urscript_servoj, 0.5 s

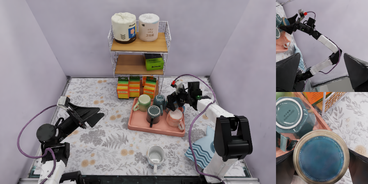R joints 4 103 70 -12 -30 -25, 450 -203 105, 58 54 -61, 67 -74 -2, 90. L joints 8 42 28 32 55 -90, 231 178 335, 67 -72 18, -30 -5 95, 90. Camera -97 12 862, 64 0 -77, 0 -100 0
servoj([0.0649, 1.8041, 1.2177, -0.2007, -0.5237, -0.4321]) # right
rq_move(2) # right
servoj([0.1371, 0.7258, 0.4898, 0.5513, 0.9521, -1.5787]) # left
rq_move(0) # left

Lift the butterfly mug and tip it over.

servoj([0.0649, 1.8050, 1.2177, -0.2007, -0.5237, -0.4321]) # right
rq_move(114) # right
